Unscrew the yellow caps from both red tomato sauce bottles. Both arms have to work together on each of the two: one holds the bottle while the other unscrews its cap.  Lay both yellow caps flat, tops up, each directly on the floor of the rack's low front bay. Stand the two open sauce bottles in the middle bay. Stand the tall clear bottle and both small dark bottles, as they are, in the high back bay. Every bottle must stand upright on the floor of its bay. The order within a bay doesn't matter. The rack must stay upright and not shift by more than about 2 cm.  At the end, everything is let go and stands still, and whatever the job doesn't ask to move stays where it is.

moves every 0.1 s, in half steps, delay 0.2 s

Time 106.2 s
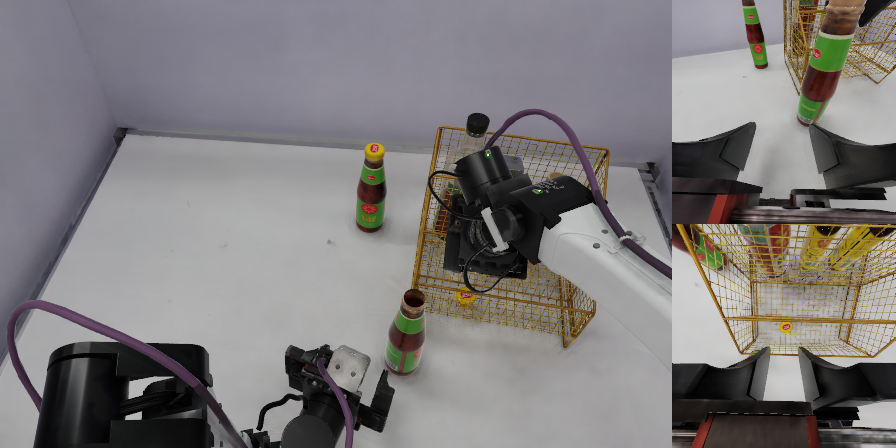C550 R548659360509584554599498487045 L504681337541505591591501459083

R478432484526508497500 L489486562506532499500
R476434485528508497506 L505486564506528497500
R476434485530508499505 L511492565506526499500
R476438483530508499506 L521496566506524501500
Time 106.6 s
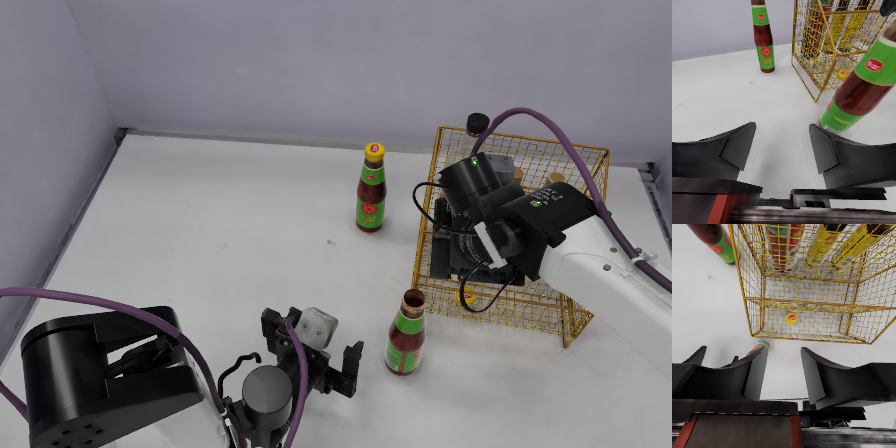C550 R543653355508581558599496490053 L497681350547506588588499453083

R476444483530510497500 L532496573508522501500
R478454480528510497500 L537494576508520501500
R477462476528510497500 L535494577508518501500
R477468474528508497500 L533498577506514503500
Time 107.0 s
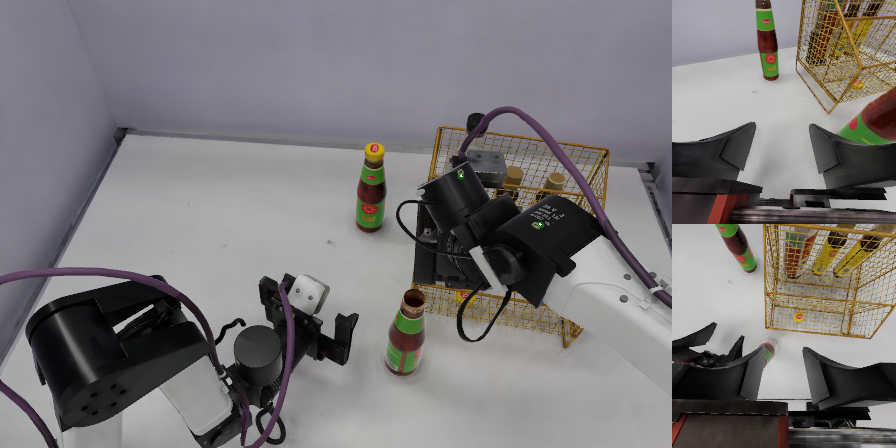C550 R537646350507574567600497493059 L496682362551505586586498449083

R477474472530508497500 L531504577504512504500
R475480475532508499500 L529510579505512506500
R473484477532510500500 L527514580503510508500
R474488481534510502500 L525516582503510508500
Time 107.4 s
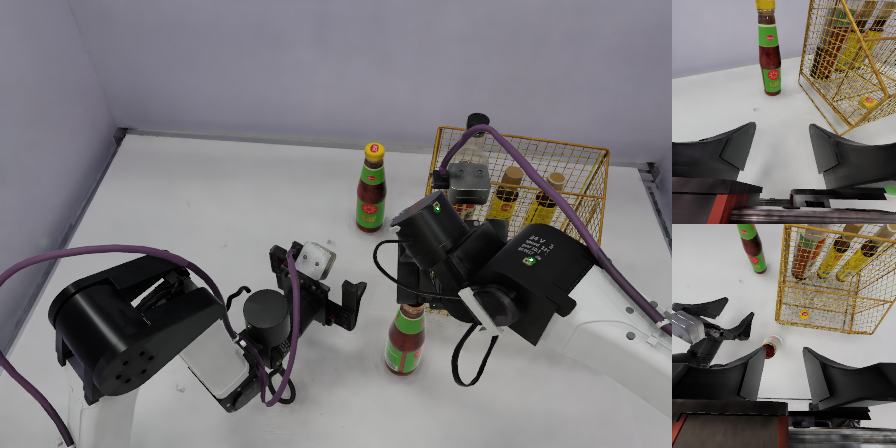C550 R531643343506568573600495497059 L500680375553500585585497447083

R474492483535510504500 L525514580503508508500
R478500486533510506500 L524514576503508508500
R483500492531512507500 L519516566501508508500
R488496499529512509500 L518516554501508508500
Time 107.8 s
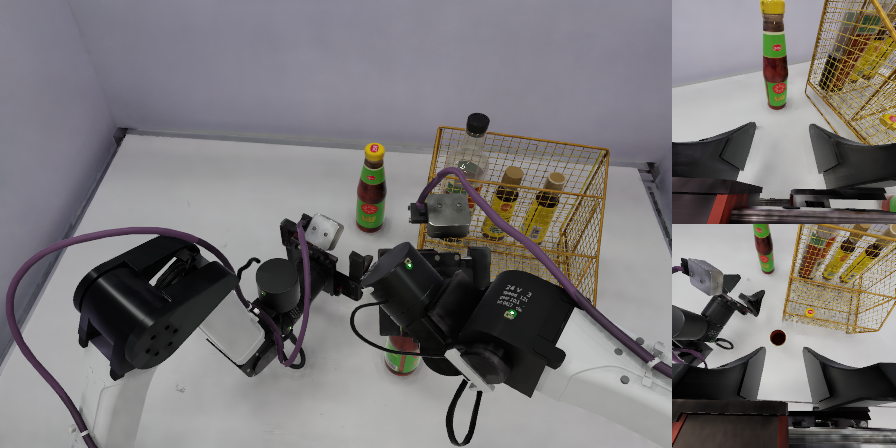C550 R526646337504561579600492500059 L503680389554498584584497446083

R493490507525514509500 L512514535501508508500
R499484510521514510500 L511514527501506508500
R502478514517512510500 L511512525501506506500
R501480512515512508500 L511510529501506506500
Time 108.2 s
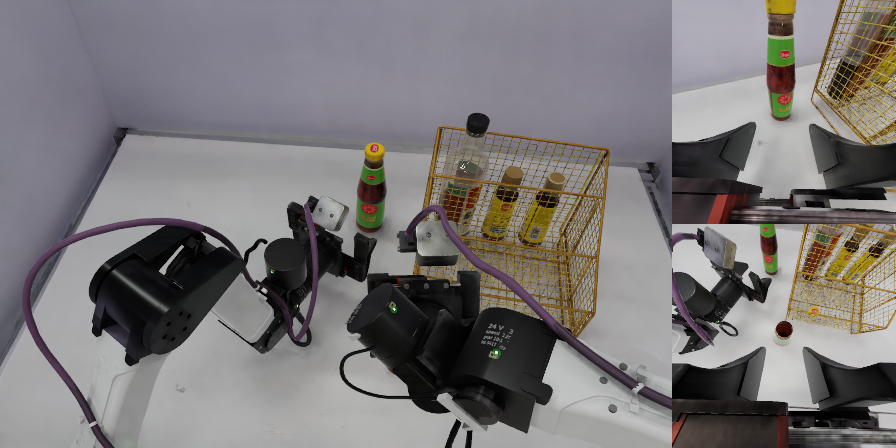C550 R523649334504555583600492500059 L505681397554498584584497446083

R503482512513510507500 L507510529501504506500
R503484510513510505500 L505510526501504506500
R503486510510508503500 L505510524501504506500
R503490506508506503500 L507510523503504506500
